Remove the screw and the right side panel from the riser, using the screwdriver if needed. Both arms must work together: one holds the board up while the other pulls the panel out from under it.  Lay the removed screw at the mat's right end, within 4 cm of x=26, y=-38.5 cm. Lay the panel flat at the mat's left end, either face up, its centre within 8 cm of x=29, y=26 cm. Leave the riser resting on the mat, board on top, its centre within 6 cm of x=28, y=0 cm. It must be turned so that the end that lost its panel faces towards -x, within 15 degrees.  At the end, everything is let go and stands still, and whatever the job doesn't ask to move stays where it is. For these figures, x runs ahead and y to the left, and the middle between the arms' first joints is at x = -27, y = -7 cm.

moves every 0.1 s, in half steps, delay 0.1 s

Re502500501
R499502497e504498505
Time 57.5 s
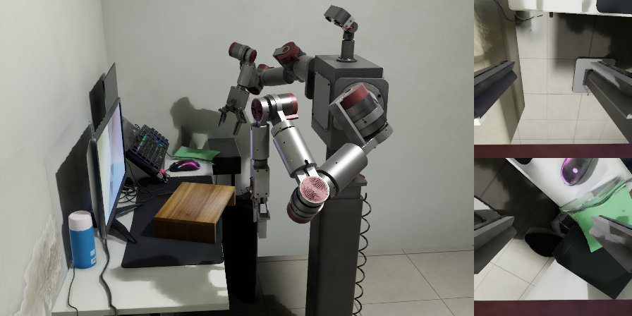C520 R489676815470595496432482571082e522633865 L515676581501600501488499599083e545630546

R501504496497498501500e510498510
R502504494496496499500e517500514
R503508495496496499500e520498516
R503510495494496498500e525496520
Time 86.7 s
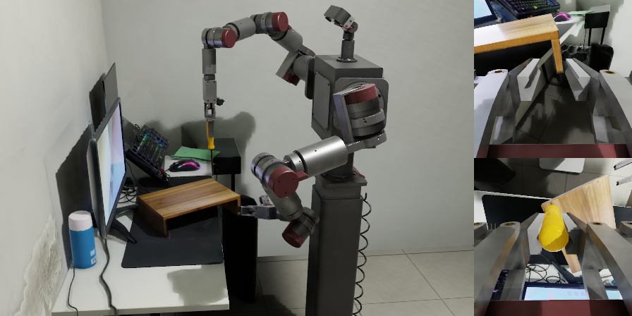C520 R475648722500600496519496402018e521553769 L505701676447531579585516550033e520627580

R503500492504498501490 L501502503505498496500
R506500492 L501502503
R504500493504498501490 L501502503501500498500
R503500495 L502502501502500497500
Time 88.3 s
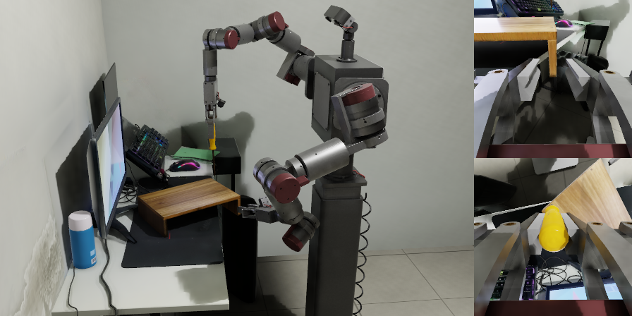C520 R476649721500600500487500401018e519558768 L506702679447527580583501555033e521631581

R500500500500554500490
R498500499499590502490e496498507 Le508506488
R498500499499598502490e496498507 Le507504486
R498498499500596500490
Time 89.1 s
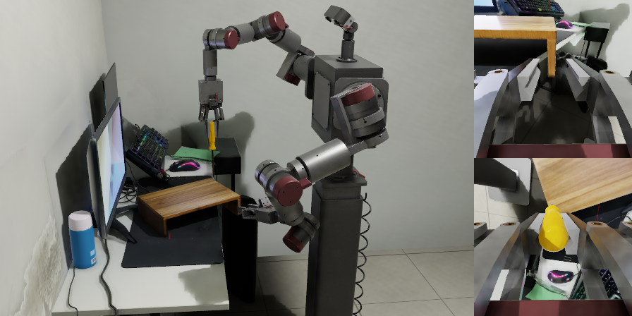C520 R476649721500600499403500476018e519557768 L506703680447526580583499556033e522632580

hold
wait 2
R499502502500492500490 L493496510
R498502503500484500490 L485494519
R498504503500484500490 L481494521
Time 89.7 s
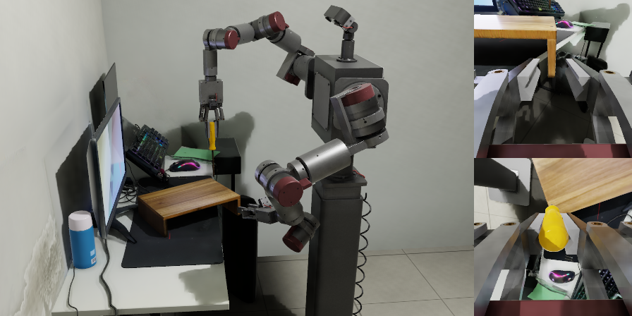C520 R476649721500600500405500469018e519557768 L504702681447526580583499556033e522632581

R498504503500484500490 L480494523500498500500
R498502503500488500490 L486494517
R498502503500486500490 L489498517e503504502
R498504503500482500490e485504514 L487502520e503506502
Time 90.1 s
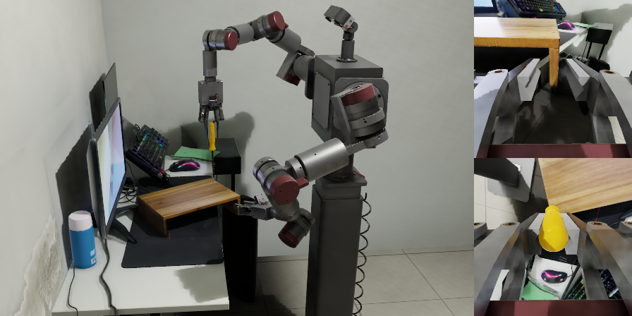C520 R476650722500600500409500460018e518557769 L501701685446526580583499556033e521631583

R498504503500484500490e483504518 L488504518
R498502503500486500490 L489504517
R498502503500490500490 L491504513
R501502503500490500490 L494504513
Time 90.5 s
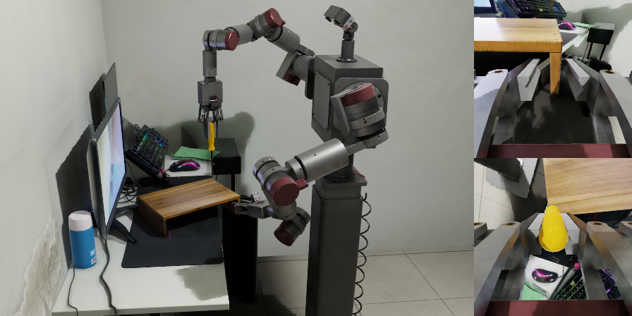C520 R475650722500600500413500450018e516558771 L499703688446526580583500556033e521631585

R501502503500488500490 L493502514
R499502502500490500490 L491502513e506508499
R499502502500492500490e487504513 L492502512e508510496
R499500502498492499490e485506514 L497506508
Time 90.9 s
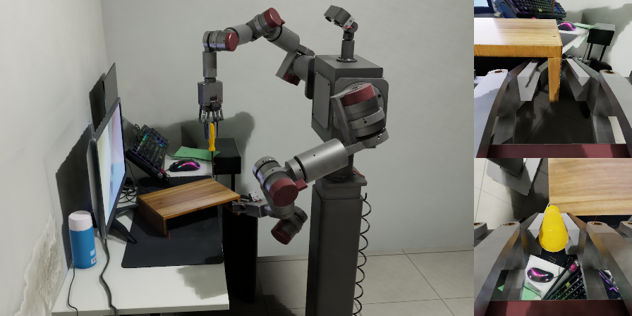C520 R475650722500600500418499443018e515558772 L497703691446526580583499556033e521632586

R498500503498492499490 L496504507
R498502503500494500490 L494502508
R499502502500494500490 L494502508
R500500500500494500490 L496502507
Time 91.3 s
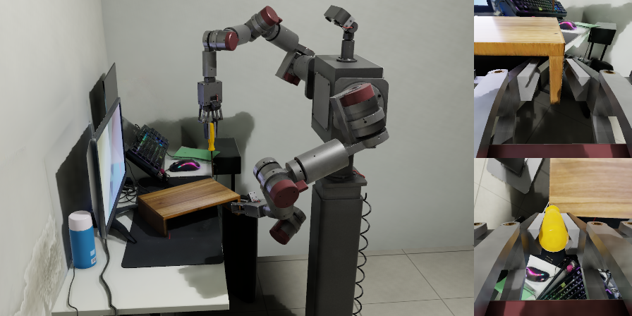C520 R475651723500600500421500439018e514558774 L496704692446526580583500556033e522633586

R499502502500488500490 L498500503500500500467e508510491
R498504503500482500490e487506513 L501500503500500500467e509510487
R498504503500480500490e484506516 L501502498500498500479
R498504506500482500490 L501502498500498500488
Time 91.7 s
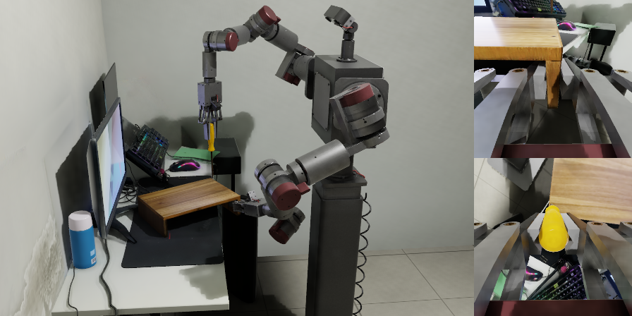C520 R475651723500600499429499430018e513559774 L496703693446526580583500556013e522634585

R499504502500482500490 L501502498500500500488
R498504499500480500490 L500500500500500500488
R499504497500480500490
R499504497500484500490
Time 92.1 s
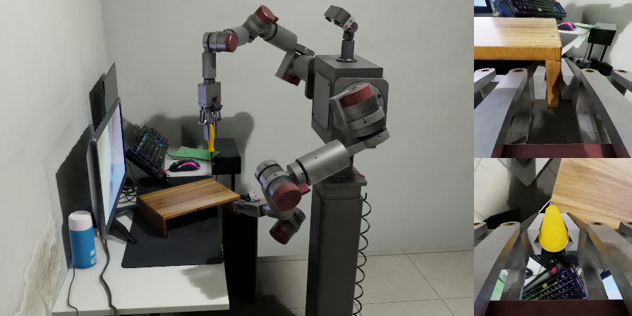C520 R475652724500600500441500419018e512560775 L496703693446526580583500556013e523634585

R499502497500478500490
R499502497500468500490e489510505 Le508506488
R499502497500464500490e489512505 Le509506487
R499502497498462499490
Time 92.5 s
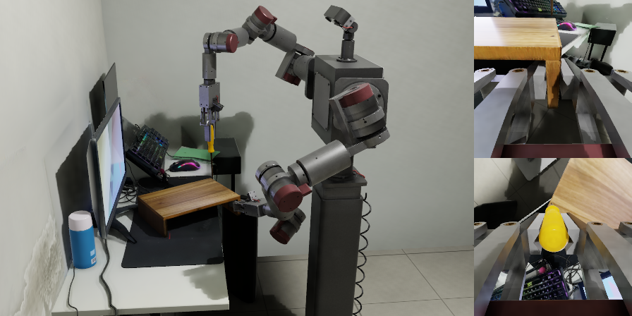C520 R475652723499600499459499409018e511561775 L496703693446526580583500556013e523634584

R499502497500464500490
R499502497500464500490
R499502497500480500490
hold
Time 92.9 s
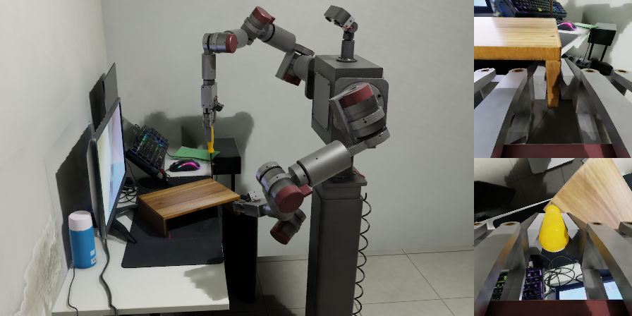C520 R474653722500600499482499402018e510562776 L496703693446526580583500556013e523635584

hold
hold
hold
R503500499500484500490
R504500498500468500490
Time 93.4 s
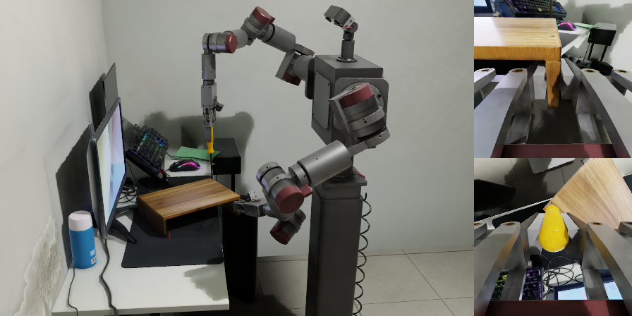C520 R475653722500600499486499401018e510562776 L496703693446526580583500556013e524635583

R505502496500464500490
R505502496500466500490
R503502499500480500490
R503502499500480500490
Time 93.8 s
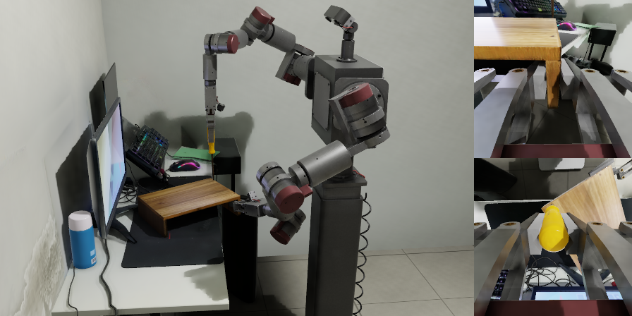C520 R476653722500600499509499400018e510562775 L496703693446526580583500556013e524635583

R503502499500468500490
R501502498500470500490
R499504497500474500490
R501504498500476500490e491514503
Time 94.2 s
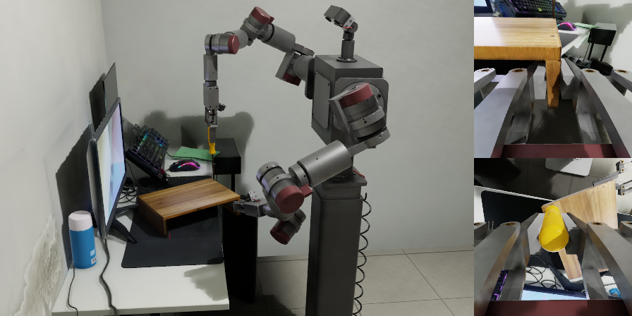C520 R476654721500600499531500405018e509563776 L496703693446526580583500556013e524635583

R501504498500476500490e489514505
R501504498498476499490
R501504498500478500490
R503504499501478498490
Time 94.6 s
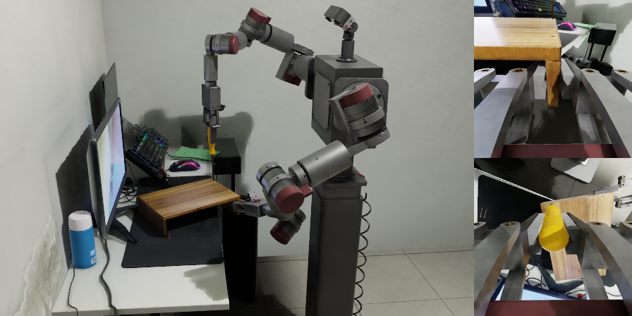C520 R476654721500600499547499412018e508565776 L496703693446526580583500556013e524635583

R503502499501476498490
R501502498500478500490
R501500498500478500490
R501502498500476500490
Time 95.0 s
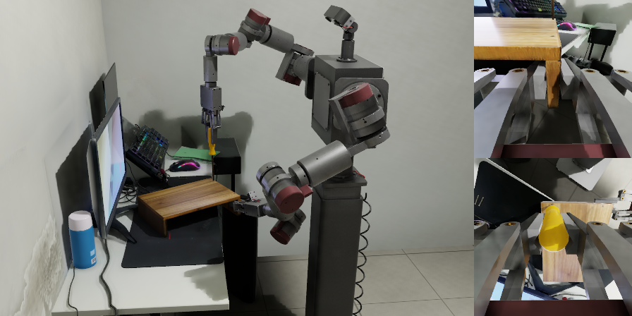C520 R476654721500600499564500423018e508565776 L496703693446526580583500556013e524635583

R503502499500478500490
R503500499500472500490
R503500499500466500490
R501500498500480500490
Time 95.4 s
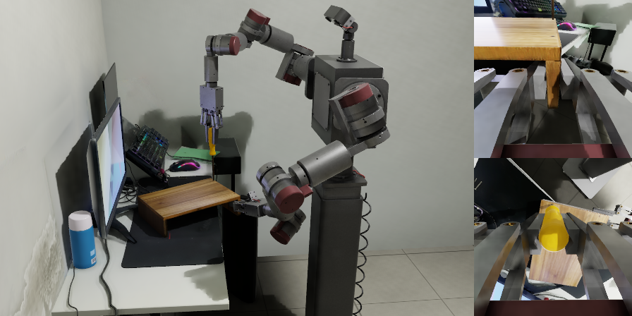C520 R477654720500600500578500438018e508565776 L496703693446526580583500556013e524635583

hold
hold
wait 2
R502500501500484500490
R503502499500468500490
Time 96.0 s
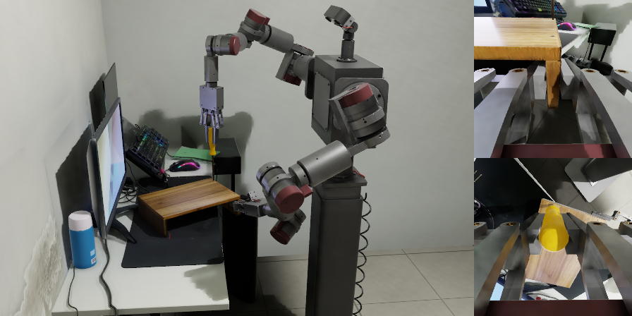C520 R477654720500600500582500443018e508566776 L496703693446526580583500556013e524635583

R503502499500462500490
R503500499500462500490
R503500499500464500490
R503502499500464500490
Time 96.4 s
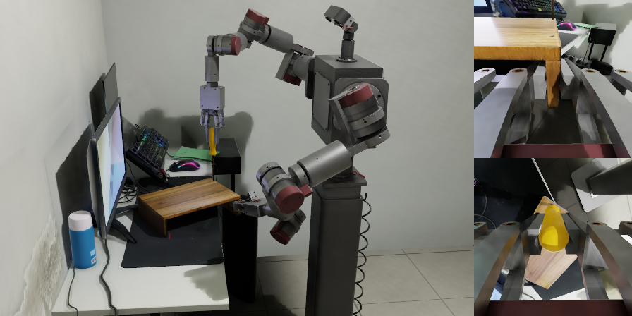C520 R477654720499600500596500472018e507566777 L496703693446526580583500556013e524635583

R503500499500462500490
R502500501501462498490
R503500502501464498490
R504502501500464500490
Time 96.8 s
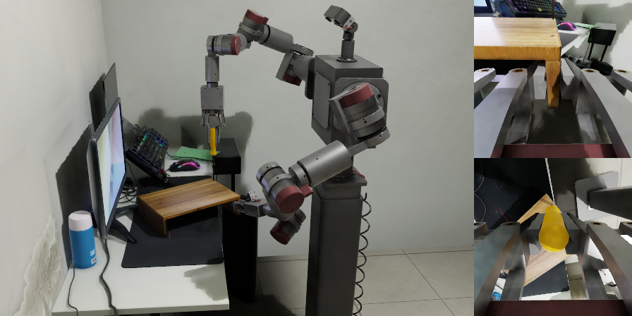C520 R478654720500600500600500500018e507566777 L496703693446526580583500556013e524635583

R502500501500464500490
R502500501500464500490
R502500501500464500490
R502500501500462500490
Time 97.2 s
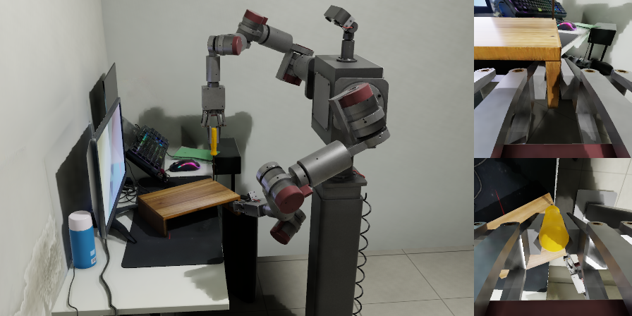C520 R478654720500600500597500525018e506566778 L496703693446526580583500556013e524635583

R503500502498462499490
R503500502498464499490
R501500503500464500490
R502500501500462500490
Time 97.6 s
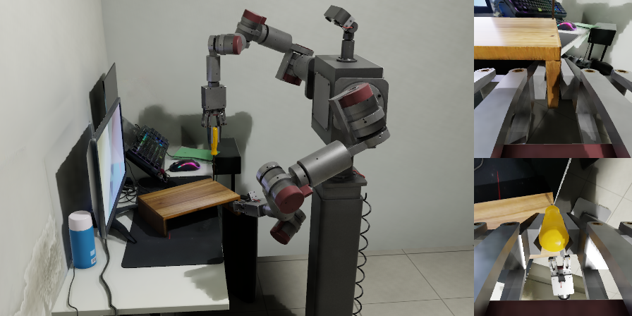C520 R479654721500600500586500551018e505567779 L496703693446526580583500556013e524635583

R502500501500462500490
R502500504500464500490
R502500504500464500490
R501500503500462500490
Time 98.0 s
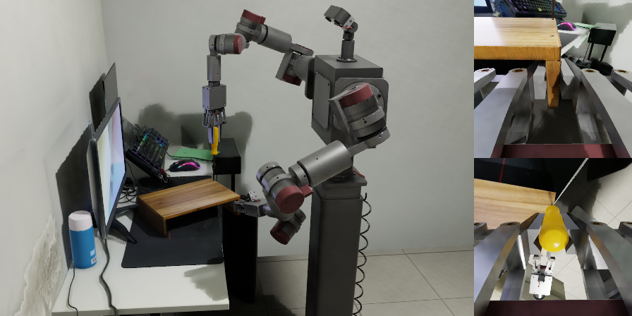C520 R479654721500600499568501573018e505567780 L496703693446526580583500556013e524635583

R502500501500462500490
R502502501500464500490
R501502503500464500490
R501500503500462500490
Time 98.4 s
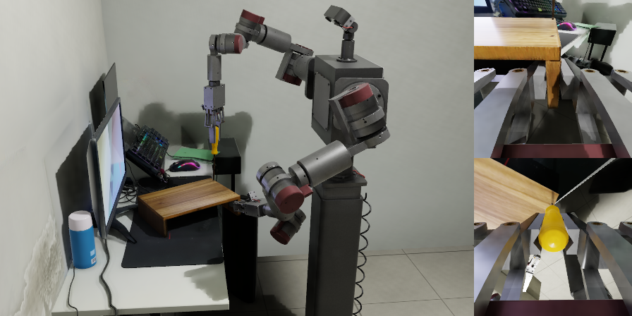C520 R479654722500600499545501590018e504567781 L496704693446526580583500556013e524635583

R501500503500462500490
R501500503500464500490
R501500503501464498490
R501500503501464498490
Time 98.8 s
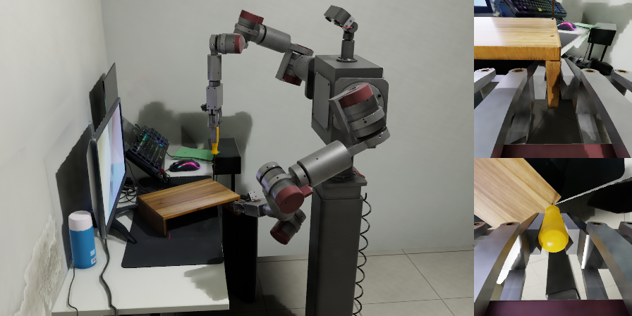C520 R479654722500600500514500599018e504568781 L496704693446526580583500556013e524635583

R501502503500464500490
R499500504500462500490
R499500502500462500490
R499500502500464500490
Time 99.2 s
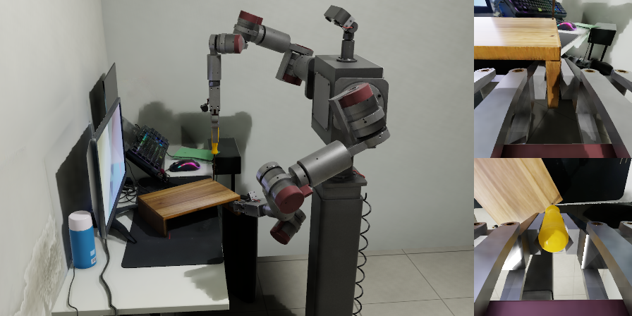C520 R479654723500600500488500599018e503568782 L496704693446526580583500556013e524635583

R499500502500464500490
R498500503500464500490
R499500502500464500490
R499500502500464500490
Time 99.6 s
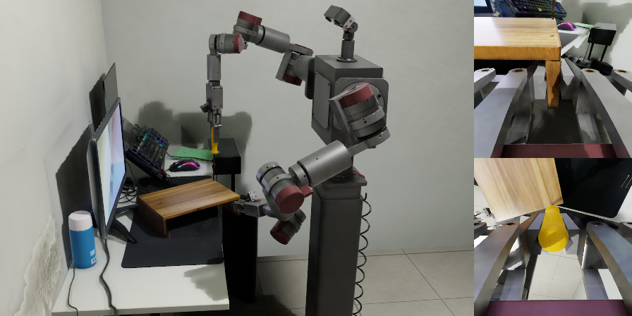C520 R479653723500600500461500592018e503569782 L496704693446526580583500556013e524635583

R501490503500480500490
R501478503
R499472502
R501472506
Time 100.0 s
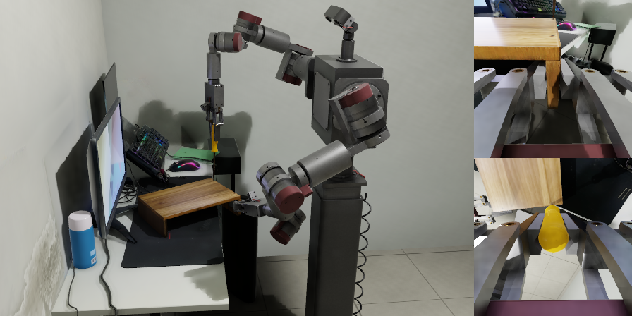C520 R479650724500600500453500588018e503567783 L496703693446526580583500556013e524635583

R503472509
R503472509
R503478507
R501490503
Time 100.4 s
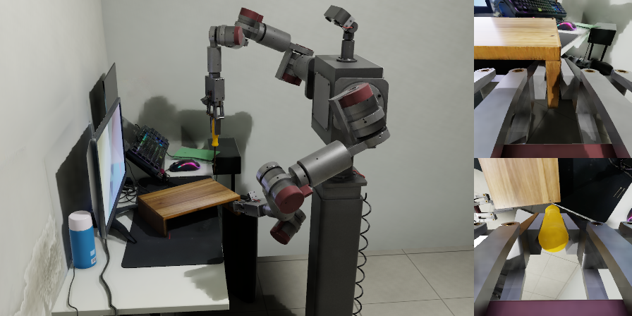C520 R480646726500600500453500588018e504565783 L496703693446526580583500556013e524635583

hold
hold
hold
R497500501498502499490e498498506
R492502504494506498490e493496522
